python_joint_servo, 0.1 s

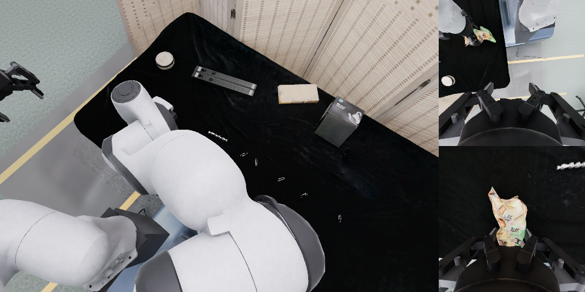R joints 40 43 23 -98 -23 135 27, 326 334 43, 0 -1 -100, 4 -100 1, 64. L joints 19 -49 36 -149 27 104 90, 157 553 314, 0 0 -100, -99 14 0, 85. Camera 207 -15 821, 29 21 -93, 60 -80 0
right.servo_j([0.698, 0.743, 0.409, -1.706, -0.396, 2.356, 0.476])
right.gripper.move(0.064)
left.servo_j([0.328, -0.856, 0.636, -2.601, 0.477, 1.818, 1.576])
left.gripper.move(0.085)

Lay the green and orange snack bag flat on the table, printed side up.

right.servo_j([0.697, 0.736, 0.408, -1.713, -0.398, 2.365, 0.482])
